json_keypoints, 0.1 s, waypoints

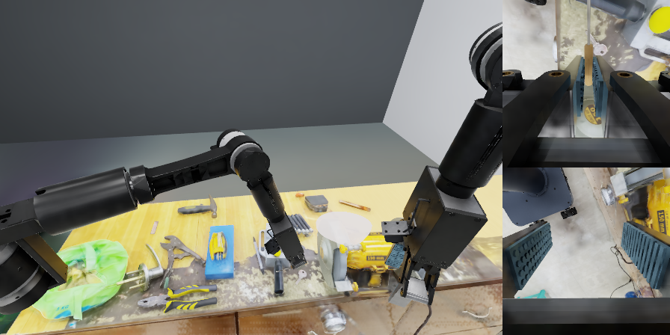R 327 -247 258, 0 0 -100, 94 -34 0, 63. L 460 -119 106, 10 -34 -94, 96 27 1, 7. Base. Camera 104 -1 653, 82 0 -58, 0 -100 0
{"right": {"points": [326.7, -247.1, 377.5, 287.7, -233.3, 257.5, 365.6, -261.6, 257.5]}, "left": {"points": [447.7, -78.5, 217.9, 472.9, -115.1, 105.6, 446.6, -122.6, 105.5]}, "base": [0.0, 0.0, 0.000]}

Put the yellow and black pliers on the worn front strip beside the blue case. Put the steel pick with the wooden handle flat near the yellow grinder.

{"right": {"points": [326.1, -247.3, 377.3, 286.8, -232.9, 257.3, 365.8, -261.2, 257.4]}, "left": {"points": [447.0, -90.1, 209.4, 468.5, -127.6, 97.1, 449.3, -133.1, 97.0]}, "base": [0.0, 0.1, 0.000]}
